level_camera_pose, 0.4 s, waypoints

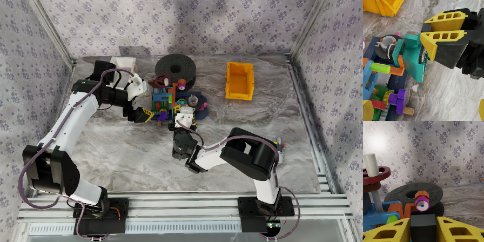R -6 760 488, 5 -5 100, 99 10 -4, 18. L -127 708 471, 79 59 16, 21 -1 -98, 80. Camera 947, -1 87 49, 100 1 0
R498690372505495600599510496018 L468677368579559516521499402080

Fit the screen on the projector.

R497696372502497600600505498015
